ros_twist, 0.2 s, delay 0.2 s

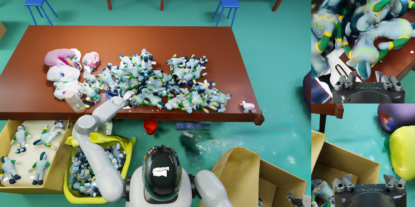R -52 -804 543, 40 -54 -74, -32 -84 44, 80. L 709 184 359, 49 -26 -83, -67 -73 -16, 47. Camera -81 33 1673, 51 -3 -86, -4 -100 1

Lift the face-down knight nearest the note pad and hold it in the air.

right_twist: {linear: {x: 0.000, y: 0.000, z: 0.000}, angular: {x: 0.00, y: 0.00, z: 0.00}}
right_gripper: {position: 0.081}
left_twist: {linear: {x: 0.036, y: -0.016, z: -0.061}, angular: {x: 0.02, y: -0.02, z: 0.03}}
left_gripper: {position: 0.073}
